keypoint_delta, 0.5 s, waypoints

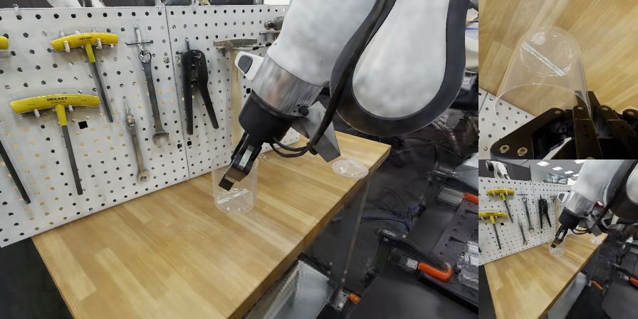R -26 259 391, -45 88 11, -20 2 -98, 7. Camera 395, -1 49 87, 100 3 0

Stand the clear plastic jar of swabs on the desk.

R461521456497501482505501494
